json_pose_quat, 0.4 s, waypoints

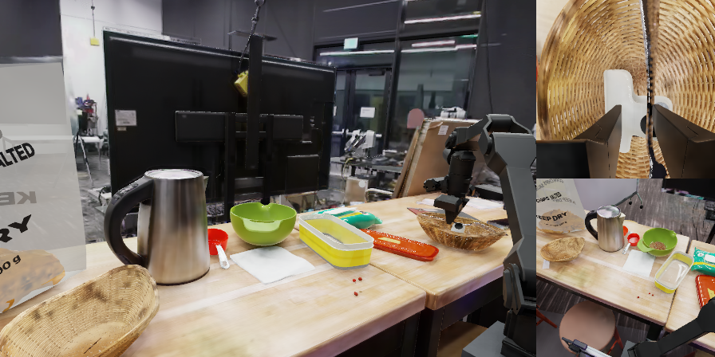R 311 -386 78, 10 -13 -99, 19 -97 15, 22. Camera -111 597 339, 79 -58 -18, -58 -81 5
{"arm": {"position": [0.311, -0.386, 0.078], "rotation": [0.069, 0.992, 0.099, 0.042], "gripper": 0.022}}

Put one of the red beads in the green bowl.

{"arm": {"position": [0.308, -0.379, 0.092], "rotation": [0.069, 0.991, 0.106, 0.042]}}
